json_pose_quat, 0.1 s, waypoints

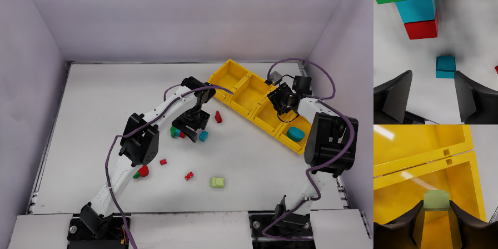R 465 -376 62, 66 14 -74, 50 -81 30, 31. L 340 -33 51, -1 7 -100, 83 -55 -5, 63. Camera -149 25 952, 51 -2 -86, -2 -100 1
{"right": {"position": [0.465, -0.376, 0.062], "rotation": [0.047, 0.881, 0.305, 0.359], "gripper": 0.031}, "left": {"position": [0.340, -0.033, 0.051], "rotation": [0.033, -0.880, -0.474, -0.010], "gripper": 0.063}}

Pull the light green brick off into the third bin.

{"right": {"position": [0.469, -0.370, 0.036], "rotation": [0.052, 0.880, 0.302, 0.363], "gripper": 0.000}, "left": {"position": [0.311, 0.018, 0.094], "rotation": [0.026, -0.955, -0.296, -0.006], "gripper": 0.090}}
